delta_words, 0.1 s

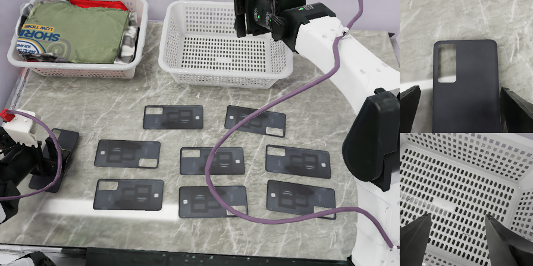R 124 528 584, -26 52 81, 95 0 31, 58. L -364 659 297, 15 48 86, 98 4 -20, 84. Camera 702, 0 89 46, 100 0 0

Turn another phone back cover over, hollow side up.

R right 0 tipaway 0 open 1 L left 1 down 1 tipaway 0 open 1
